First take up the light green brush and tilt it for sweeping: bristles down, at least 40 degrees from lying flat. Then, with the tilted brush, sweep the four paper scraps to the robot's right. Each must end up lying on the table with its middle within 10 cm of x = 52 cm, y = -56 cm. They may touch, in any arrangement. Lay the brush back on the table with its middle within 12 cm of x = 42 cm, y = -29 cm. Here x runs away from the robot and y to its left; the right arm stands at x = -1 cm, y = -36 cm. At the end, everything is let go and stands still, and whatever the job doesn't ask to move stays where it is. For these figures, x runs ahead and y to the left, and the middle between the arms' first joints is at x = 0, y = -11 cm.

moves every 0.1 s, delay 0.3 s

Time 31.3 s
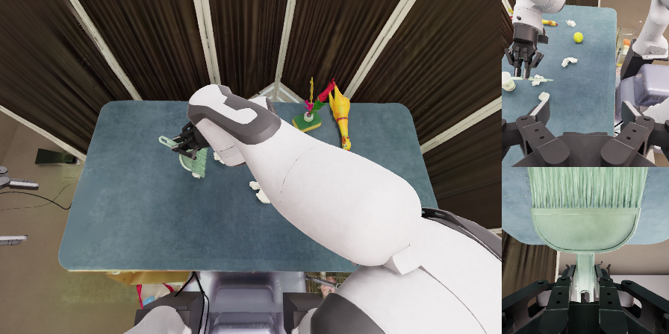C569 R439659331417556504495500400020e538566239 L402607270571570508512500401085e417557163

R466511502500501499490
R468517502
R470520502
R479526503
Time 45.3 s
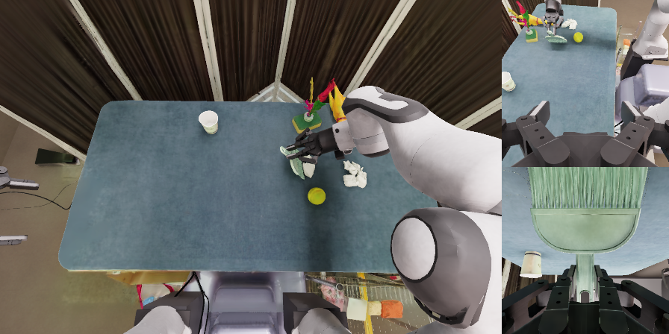C569 R538683336417556500499499400020e570570245 L402607270571570508512500401085e417557163

R533500504500514499490
R533500500500511499490
R530499489501502500490
R528500482501494500490
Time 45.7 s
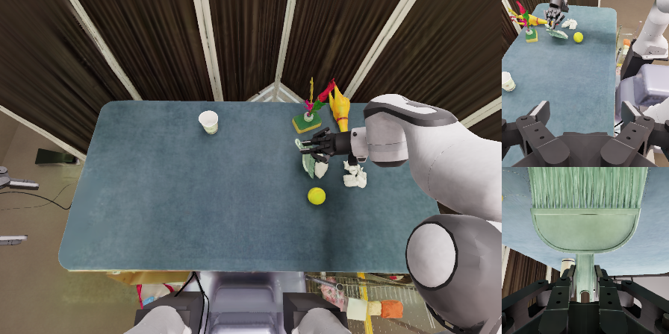C569 R550683340419556520475499403020e572568242 L402607270571570508512500401085e417557163

R526500476500487500490
R526501476499484500490
R520501479499485500490
R516501484500487500490
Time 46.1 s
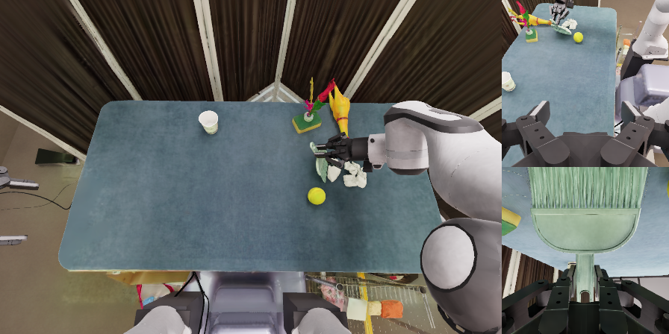C569 R564682333419556519477500403020e576568240 L402607270571570508512500401085e417557163

R494496492500493500490
R476493498
R468479501
R472467500
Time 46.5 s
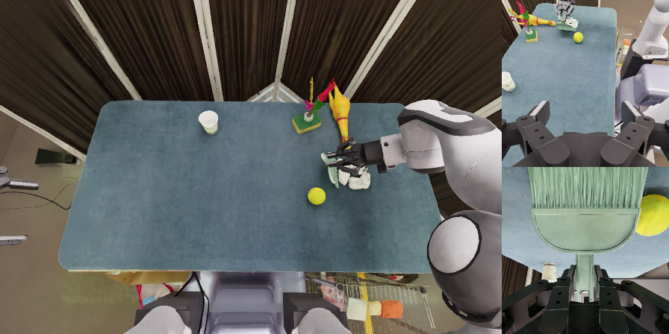C569 R569682326417555504494499400020e578569240 L402607270571570508512500401085e417557163

R485450499500499500490
R490446498
R492446497500497500490
R491447498500496499490
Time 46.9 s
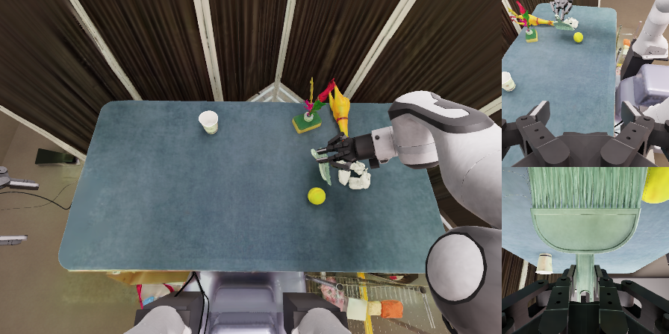C569 R557669327417556504495500400020e573563235 L402607270571570508512500401085e417557163

R494469498
R499492500
R501508499
R501505500
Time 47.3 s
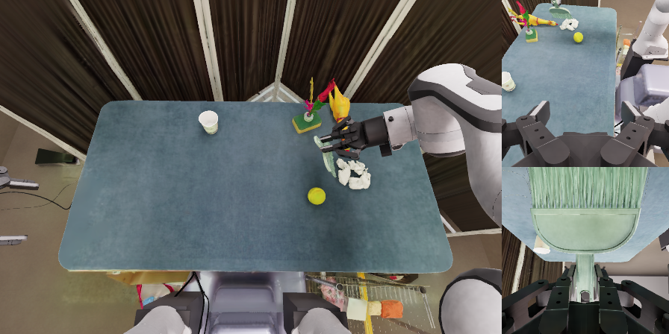C569 R554648326417556501499500400020e569558227 L402607270571570508512500401085e417557163

R500498501
hold
hold
hold
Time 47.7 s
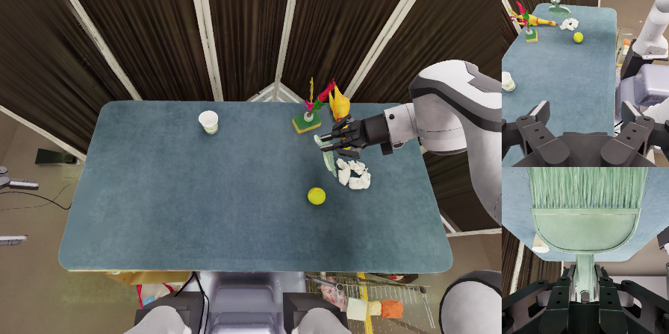C569 R554649326417556501499500400020e569558227 L402607270571570508512500401085e417557163

hold
hold
hold
R490506495500500496490
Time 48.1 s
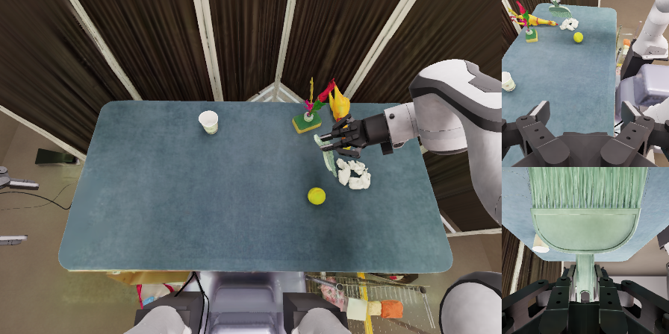C569 R554650326417556500499499400020e568557225 L402607270571570508512500401085e417557163

R479511490500500491490
R469515485501500487490
R469514484501501487490
R474515485500501488490
R476517485500501488490
R474517486501500488490
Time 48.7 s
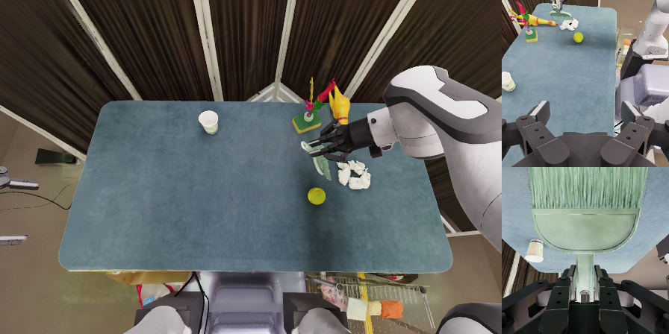C569 R543654322426567500499500400020e563554221 L402607270571570508512500401085e417557163

R474517485501501488490
R476519486500501488490
R477520487500500487490
R477521487501500487490
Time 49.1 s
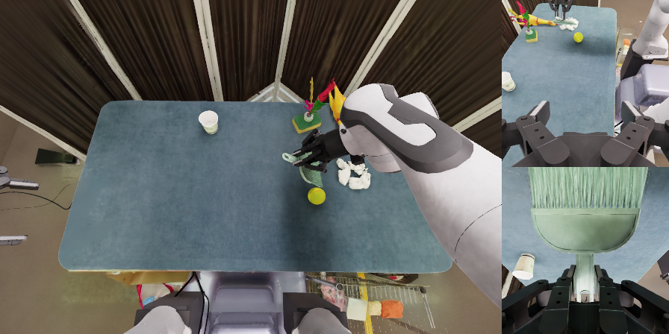C569 R533661316438578500499500400020e557552214 L402607270571570508512500401085e417557163

R478522487501501488490
R481524487501501488490
R482525489500500488490
R483527491501500488490
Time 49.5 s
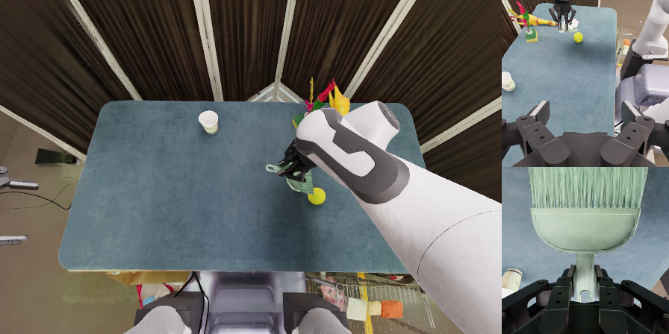C569 R522670311452588500499500400020e553551212 L402607270571570508512500401085e417557163

R484530492501501488490
R488532493501501488490
R489532494500500488490
R492532498501500488490
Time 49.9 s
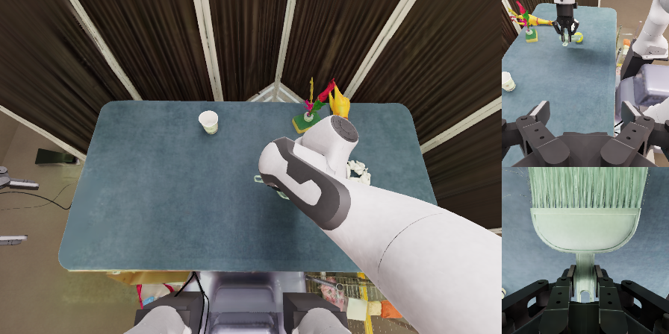C569 R515681307467595500499500400020e550552215 L402607270571570508512500401085e417557163

R494533499501501488490
R496534501501501489490
R498534502501500489490
R499532503501500489490
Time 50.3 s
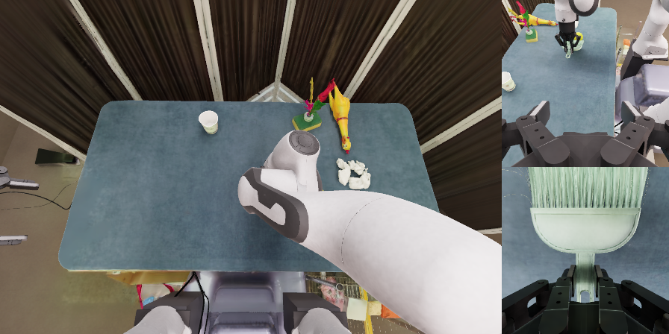C569 R511695305484599500499500400020e548556224 L402607270571570508512500401085e417557163

R499530502501500490490
R499521502501500495490
R500514503
R502505502501500500526
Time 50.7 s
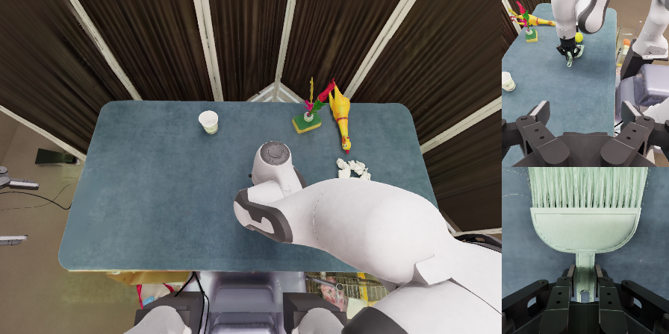C569 R510708305499600499499499400020e545561233 L402607270571570508512500401085e417557163

R500501501500500500526
R498500500500500500526
R499500500500500500518
R499500500500500500509
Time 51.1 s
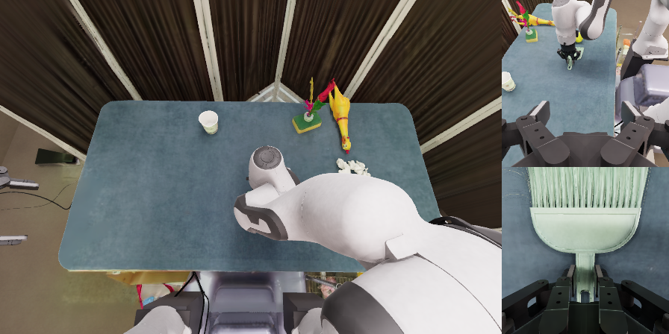C569 R511712305500600500499500400029e542563237 L402607270571570508512500401085e417557163

hold
hold
hold
hold
